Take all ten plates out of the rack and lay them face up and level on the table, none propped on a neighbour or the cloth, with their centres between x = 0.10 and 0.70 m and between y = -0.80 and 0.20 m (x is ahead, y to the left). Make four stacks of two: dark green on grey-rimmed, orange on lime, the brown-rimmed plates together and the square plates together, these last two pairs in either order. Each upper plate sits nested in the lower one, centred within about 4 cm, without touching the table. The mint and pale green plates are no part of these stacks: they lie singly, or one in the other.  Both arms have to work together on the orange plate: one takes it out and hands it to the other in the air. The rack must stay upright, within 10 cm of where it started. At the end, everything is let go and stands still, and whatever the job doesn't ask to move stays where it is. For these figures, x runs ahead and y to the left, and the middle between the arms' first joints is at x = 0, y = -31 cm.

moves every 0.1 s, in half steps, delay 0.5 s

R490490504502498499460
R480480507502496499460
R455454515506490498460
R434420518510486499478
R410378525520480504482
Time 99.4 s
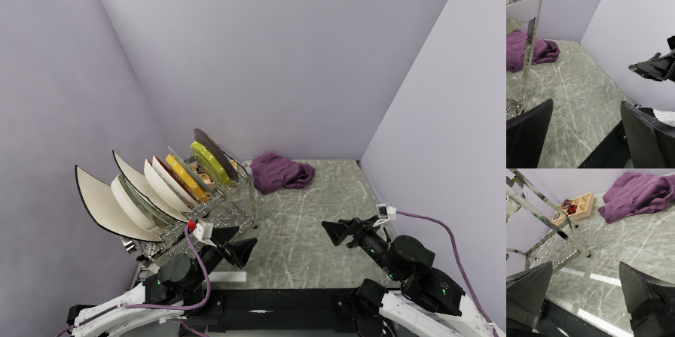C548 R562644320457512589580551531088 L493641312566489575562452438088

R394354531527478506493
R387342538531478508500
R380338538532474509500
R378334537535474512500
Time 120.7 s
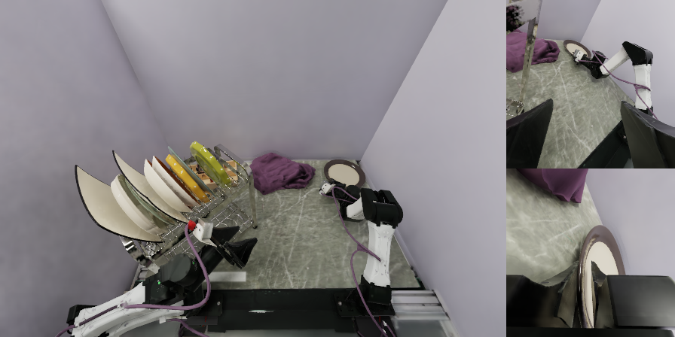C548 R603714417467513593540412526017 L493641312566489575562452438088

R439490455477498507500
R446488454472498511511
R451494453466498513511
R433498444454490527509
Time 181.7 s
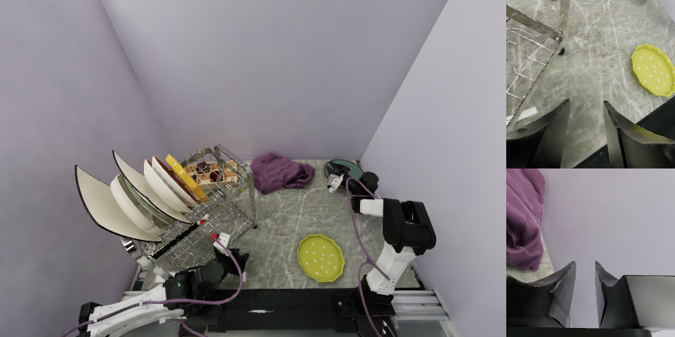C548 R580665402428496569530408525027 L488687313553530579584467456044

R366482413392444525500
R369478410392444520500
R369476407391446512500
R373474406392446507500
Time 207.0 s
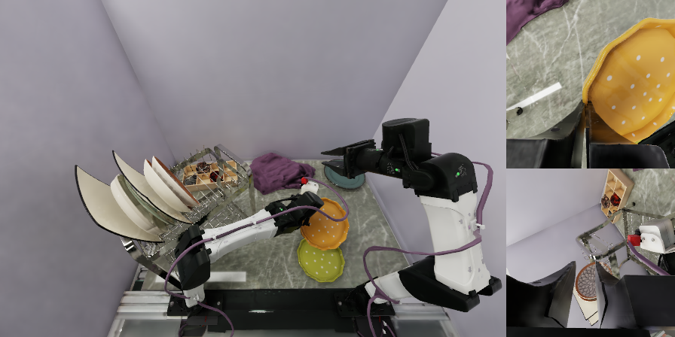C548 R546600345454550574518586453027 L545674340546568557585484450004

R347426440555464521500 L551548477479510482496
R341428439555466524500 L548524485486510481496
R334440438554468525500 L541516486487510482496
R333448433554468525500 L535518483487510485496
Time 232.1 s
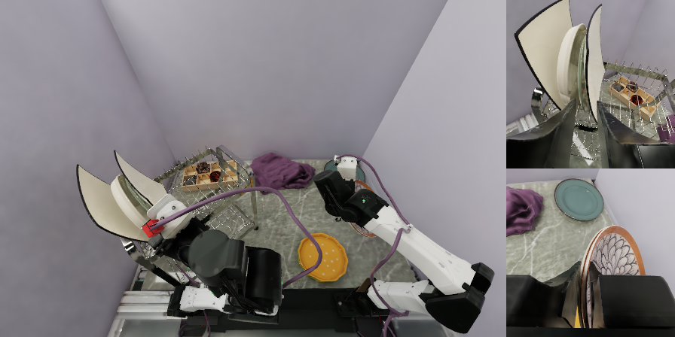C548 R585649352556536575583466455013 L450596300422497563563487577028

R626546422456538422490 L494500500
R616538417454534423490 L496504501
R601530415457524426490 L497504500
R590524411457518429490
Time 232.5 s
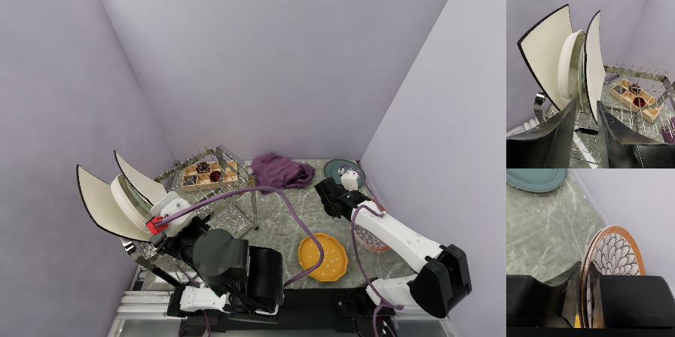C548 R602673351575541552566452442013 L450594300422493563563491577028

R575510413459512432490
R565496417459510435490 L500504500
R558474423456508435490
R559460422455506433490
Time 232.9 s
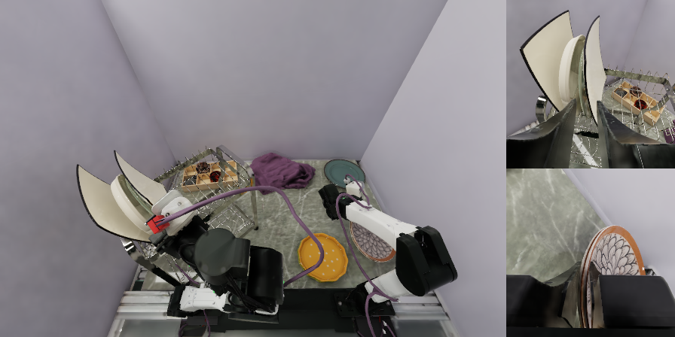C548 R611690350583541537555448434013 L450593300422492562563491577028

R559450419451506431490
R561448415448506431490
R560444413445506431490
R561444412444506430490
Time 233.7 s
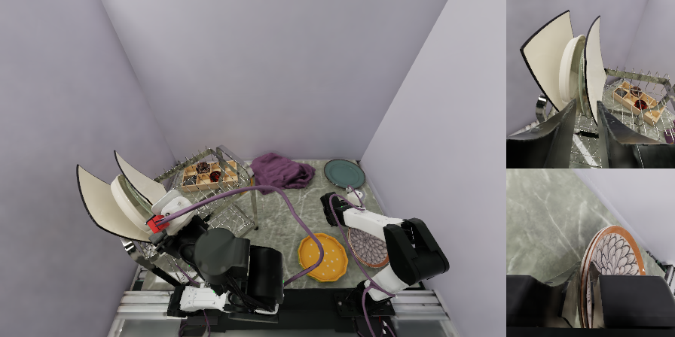C548 R614700349584540537553453429013 L450593300422492562563491577028

R539440450471506451490
R534442457476504457490
R530448461479504460490
R526454466481504466490
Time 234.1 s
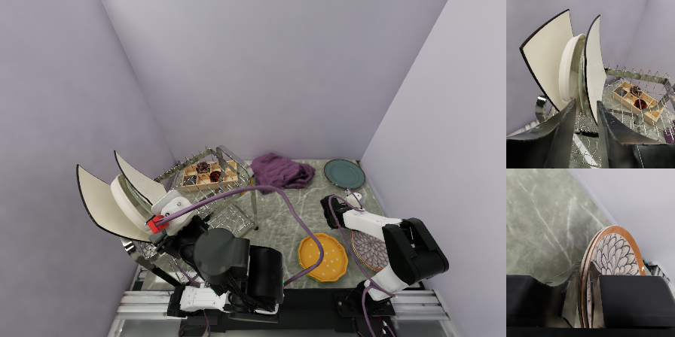C548 R616700344587536533549441435013 L450593300422493562563491577028

R523460469482504470490
R519466473483502475490
R514472480487502479490
R510478484490502485490
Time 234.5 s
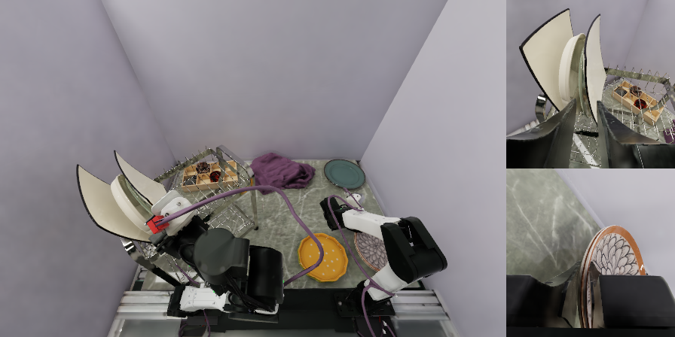C548 R618698342590531530543435438013 L450593300422493562563491577028

R508484488492502491490
R505490493496500495490
R500494500
R498496504
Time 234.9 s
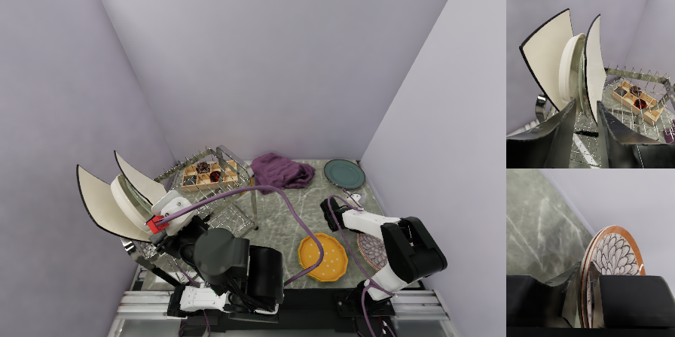C548 R620695340593524528536428440013 L450593300422493562563491577028

R498496504
R500508503 L491500505
R500520503501500502490 L485502510498498501500
R498540504500502503490 L476504515
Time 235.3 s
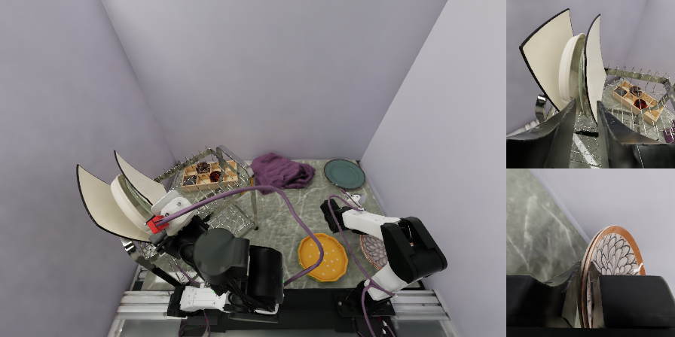C548 R621694338594521527533424444013 L450593300422493562563491577028

R498560501495502504490 L477500520498496507500
R497578500491502505490 L480492523499498511500
R497586500494502508490 L484486524499500514500
R497588497498502510490 L484482527499502514500
R498590491498502510490 L482482529498504513500
R498584489498502510490 L484482530498504513500
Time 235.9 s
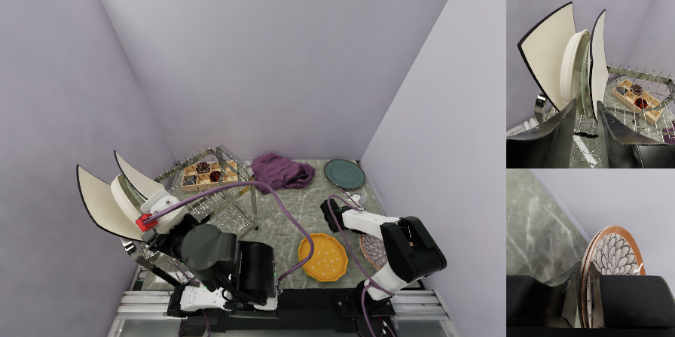C548 R621696339594521526533424444013 L445596301421498561560488579028

R498576489498502510490 L482482531499506511500
R498566489501500510490 L482484531499506511500
R498562486499500508490 L482484531499506508500
R497560487502502514490 L485484532498506510500
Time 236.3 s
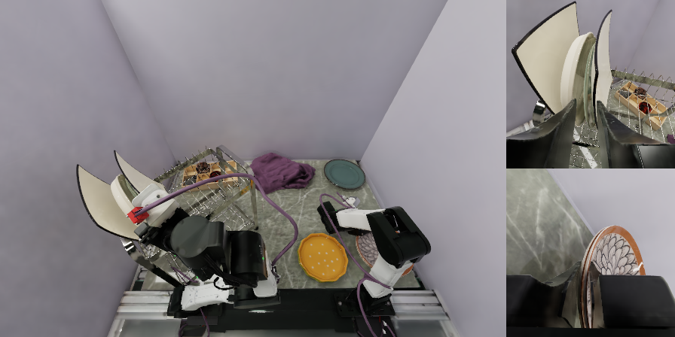C548 R621704340594521525532423445013 L440596304419497559559489580028

R494558490502502517490 L486484533498508510500
R489558494508502525490 L482488531498508507500
R483562496511502531490 L485490529500508506500
R480568499513504534514 L496490522500506506493
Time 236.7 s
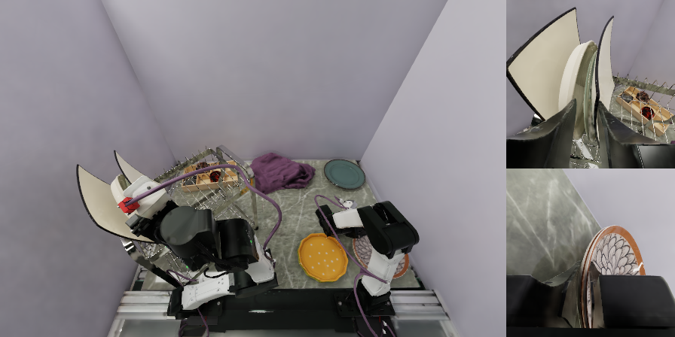C548 R621711340594521526532424444013 L435595308419496558558489580028

R477574501516504539508 L503492516500506506493
R477572501516504539507 L508494512500506506480
R479572503517504538500 L508496509498504504485
R475562511516504537500 L508496506498502504484
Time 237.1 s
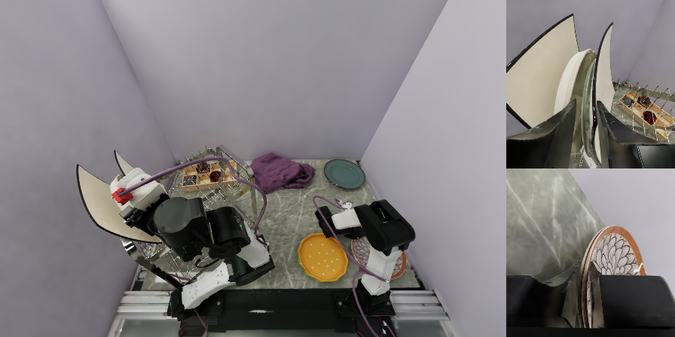C548 R621713341594521526533425443013 L431594312419495559559491580028

R470554521514504538500
R466540537514504538500
R463528548516504537500
R466512546512504532500
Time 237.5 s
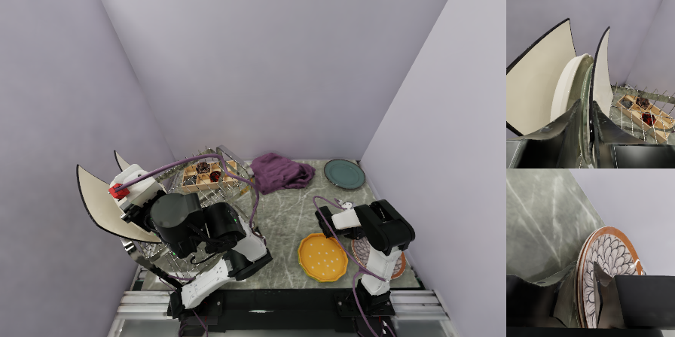C548 R621713341594521526533425443022 L431594314422494563563491577004

R469504538507504529500
R466488525501498526507
R459474517497492524507
R433444500486472520506
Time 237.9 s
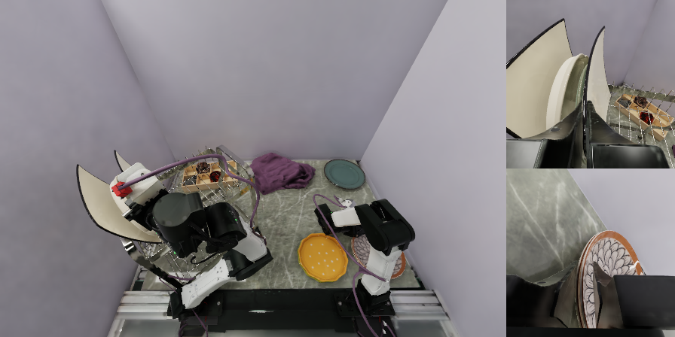C548 R619709345594522526533425442021 L431594314422494562563491577004

R410418494476456515500
R381414485473438521500
R367424481469426525500
R361446478464418529500
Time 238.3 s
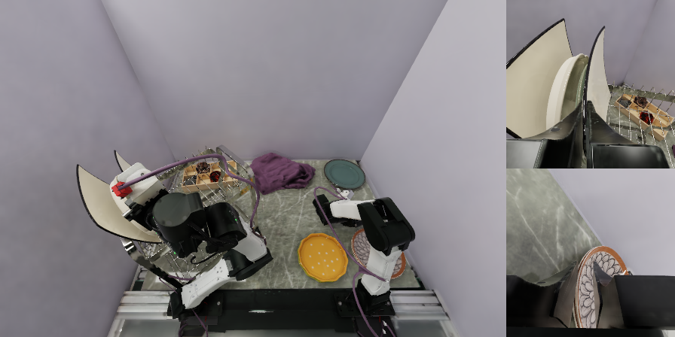C548 R618700350595518526530421446026 L431594314422494562563491577004

R360464476458412528500
R358482477454406529500
R353490480453400528500
R347492482453394528500
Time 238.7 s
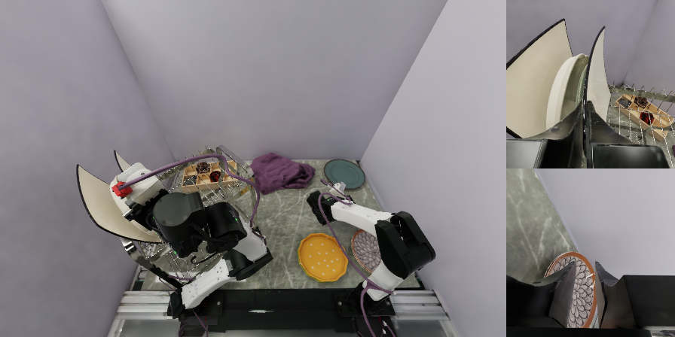C548 R604676348586515548535413465027 L431594314422494562562491578004

R338486485456390528500
R331478483461386529500
R323474479463382527500
R318472473466378525500
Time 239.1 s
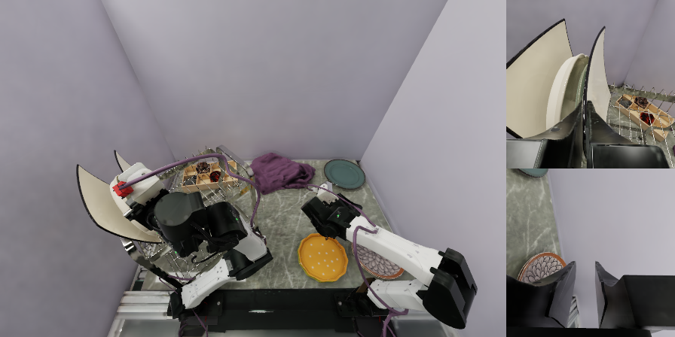C548 R590658341563520575538408493027 L432594314422493562562492578004

R311468469467376523500
R314472463473382524500
R319476459476388524500
R335490460477404525500
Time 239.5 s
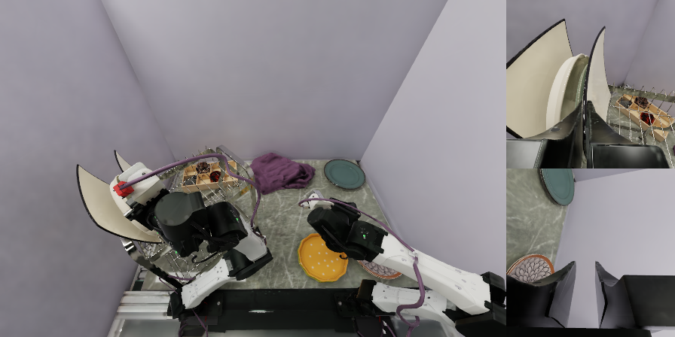C548 R577645335528530591530407521027 L432594314422493562562492578004

R349496464478418530500
R369506471478436532500
R384512476478448535500
R394514478478456538500
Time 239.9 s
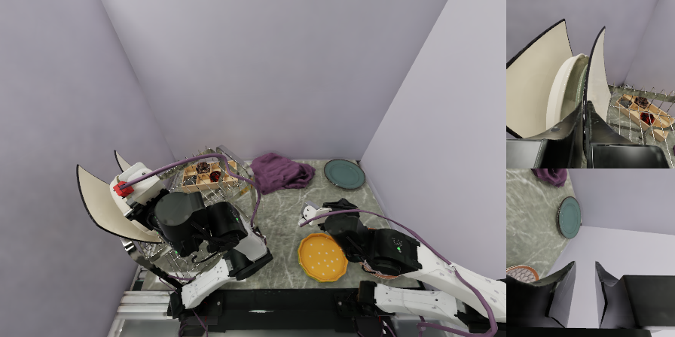C548 R564635331491536593511408537027 L432594314422493562562492578004

R398514480477460541500
R399512482479462542500
R401512480479464542500
R405510482479466542500
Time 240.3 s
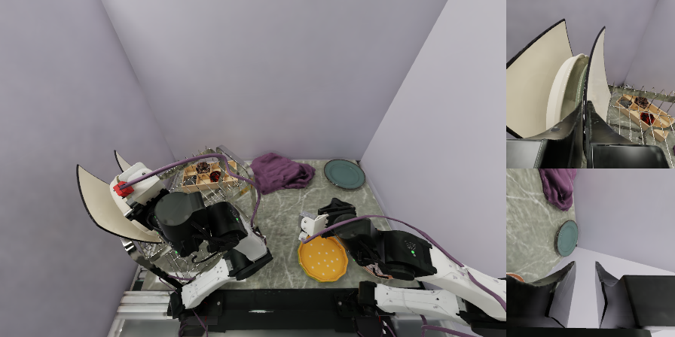C548 R558633329477540589498409540027 L432594314422493562562492578004

R410508482482470540500
R419504486483472536500
R430502487487474530500
R444500488490476525500
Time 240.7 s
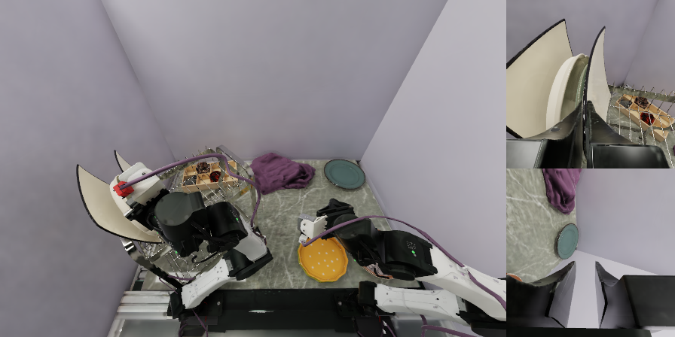C548 R556634329473541587497409542027 L432594314422493562562492578004

R455498488492478518500
R467502489494482511500
R477504491494486505500
R486506493496490501500
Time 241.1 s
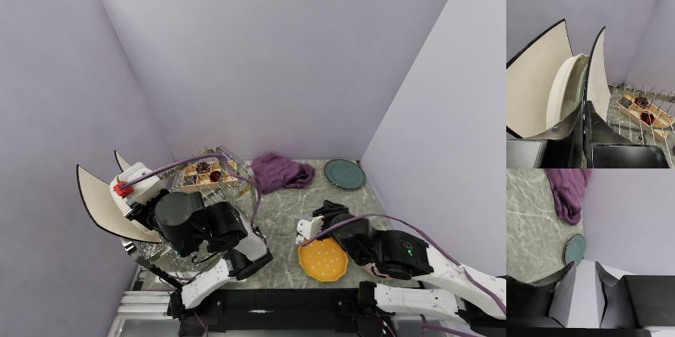C548 R551635328466542584504411546027 L432594314422493562562492578004

R493506495497494500500
R500504497
hold
R506502500
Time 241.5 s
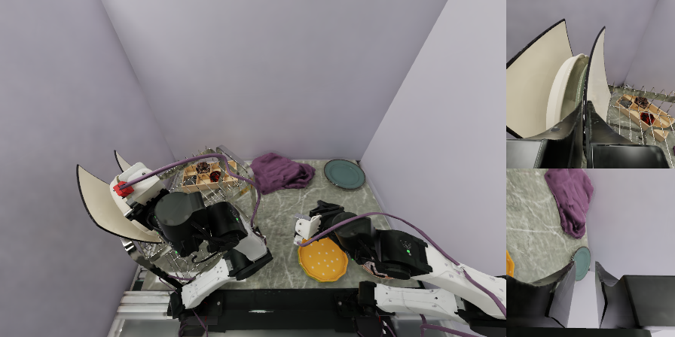C548 R546634327457541581508413548027 L432594314422493562562492578004

R506502500
R506502500
R506502500
R504502502
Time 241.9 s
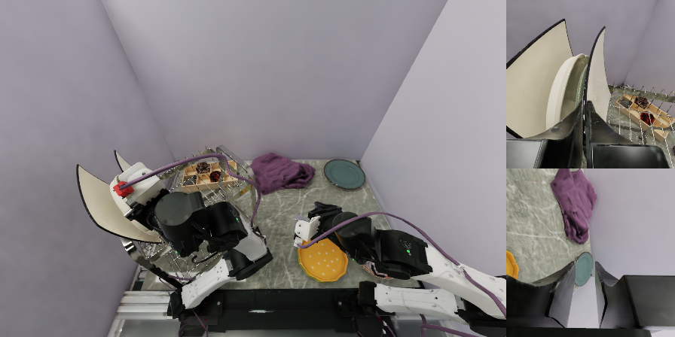C548 R545635327454542578507414550027 L432594314422493562562492578004

R504504502
R503504500
R503504500
R503504500 L505488503501502502496
R503504500 L511478506503506503496
R501504502 L515460508502506506496
R501504502 L512448508504508507496
L503436503507510505496
L495432497511510501496
L489422491515510502496
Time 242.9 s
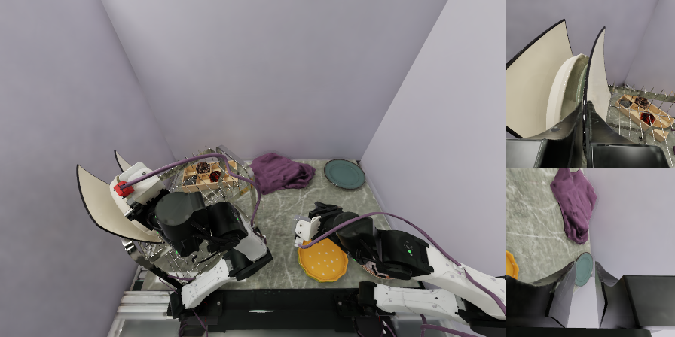C548 R545634326454541579508414550027 L432593314421492561561493579004

L488414489517508504496
L492412491518506505496
L500410494518504508496
L502426499517504507496
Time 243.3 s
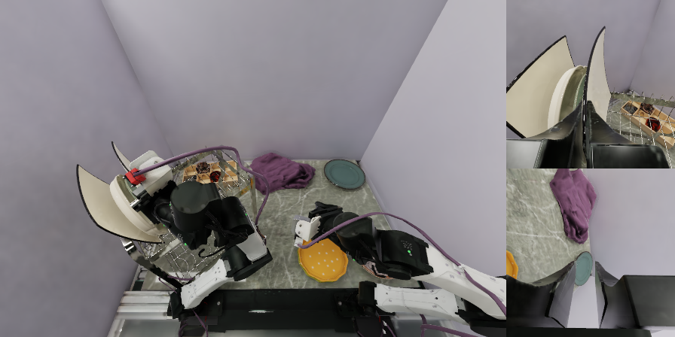C548 R545635327455541579507413549027 L435585314421487559560498580004

L504442502515506502496
L501466504513506499496
L498482504512508495496
L491496502509508492496
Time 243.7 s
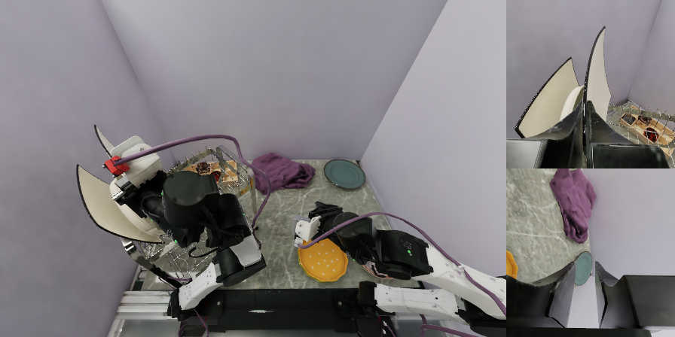C548 R545635327455541579507413549027 L434572312421480558559497580004

L491496502506508492496
L491496502506508492496
L491496502506508492496
L490500501506508492496
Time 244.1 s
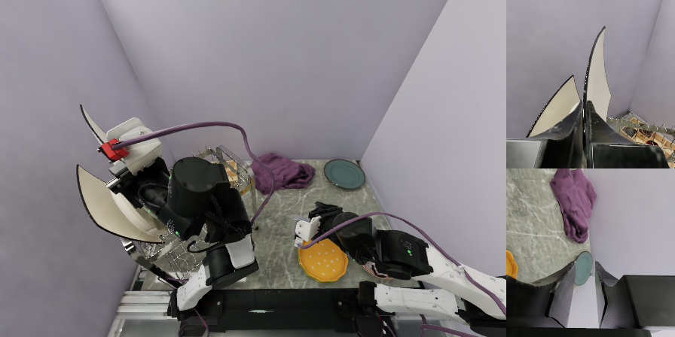C548 R545635327455541579507413550027 L436565312422474556559497581004

L493500501503506495496
L497502503
hold
L504500505
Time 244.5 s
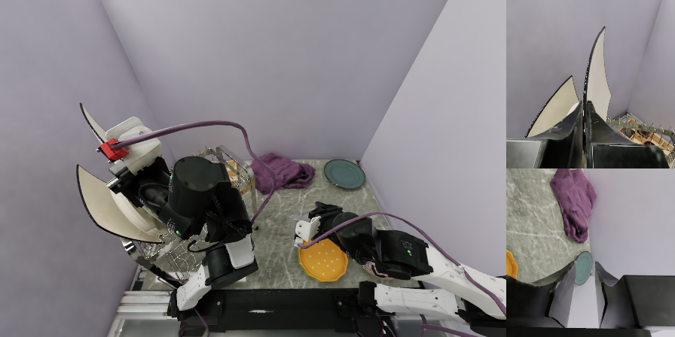C548 R545635327455542579507413550027 L436564312422473556559495580004

L504498505
L505498503
L505498503
L504498502
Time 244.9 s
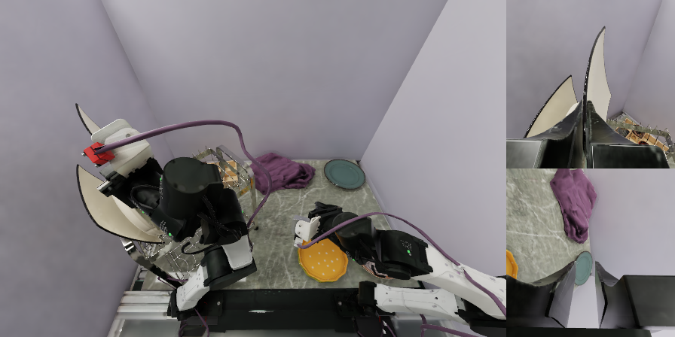C548 R545635327455542579507413550027 L434565311422475557560491579004

L504498502
hold
hold
R499486496504494499517 L510500502506506498496
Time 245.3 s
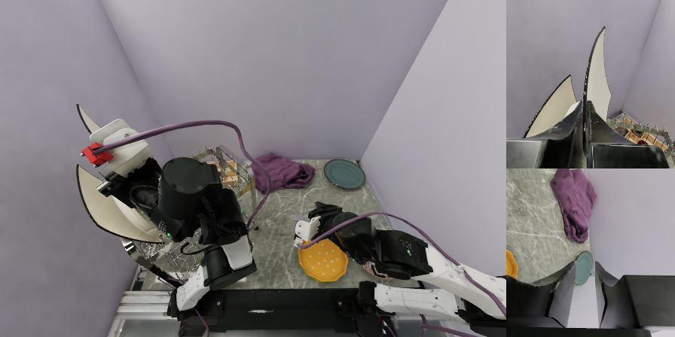C548 R545635327455542579507413550027 L434565312422475557561491579004

R496472490508488501517 L515500502512512492496
R493438477518474500512 L529504506525524480496
R487406464528462502500 L542510509538532470496
R481360445542444506500 L555514508548542458496
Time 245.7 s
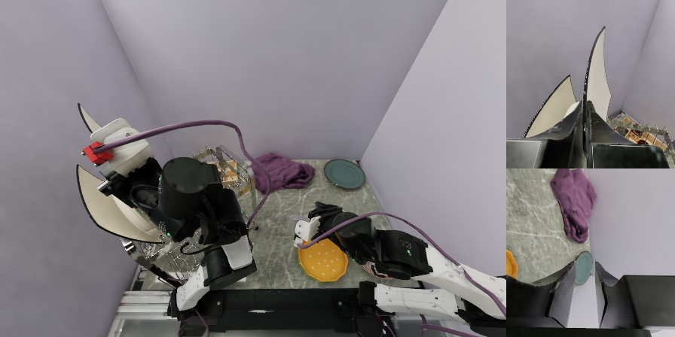C548 R545635327455542579507413550027 L434565312422475558561492579004

R479326433552434511500 L570518508554546450496
R477308425563428511500 L581518504556550443496
R473302417569426512500 L586514502558550439496
R466308415573428511500 L588514498556550433496
